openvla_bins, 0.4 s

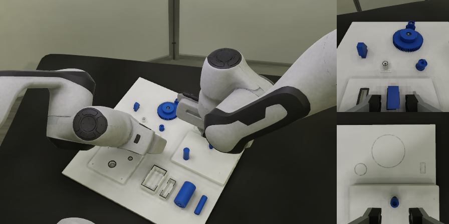R 113 63 1069, 0 61 79, 87 39 -30, 30. L -84 56 1129, 28 11 95, 87 38 -30, 28. Camera 955, 0 -61 -79

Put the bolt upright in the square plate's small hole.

128 142 145 128 128 128 105 117 119 97 129 127 126 90
